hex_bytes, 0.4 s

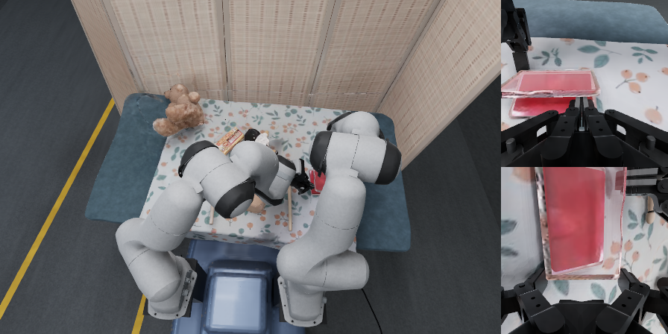R 343 1164 640, -48 88 2, -88 -48 4, 83. L 284 1150 538, 77 63 -4, -5 -1 -100, 1. Camera 1196, 1 88 48, 100 -1 0

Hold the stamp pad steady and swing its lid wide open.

7FD7FD7FC8008008007F58007FD8417F3802808FFF
